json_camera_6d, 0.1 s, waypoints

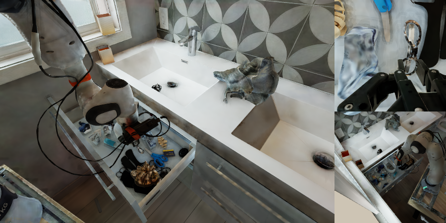R -153 149 783, 5 71 70, -76 48 -44, 21. Camera 434, -5 -73 -69
{"arm": {"position": [-0.153, 0.149, 0.783], "rotation": [0.650, 0.512, -0.562, -0.759, 0.484, -0.436], "gripper": 0.021}}

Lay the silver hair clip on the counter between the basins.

{"arm": {"position": [-0.159, 0.145, 0.770], "rotation": [0.650, 0.494, -0.578, -0.759, 0.472, -0.449], "gripper": 0.011}}
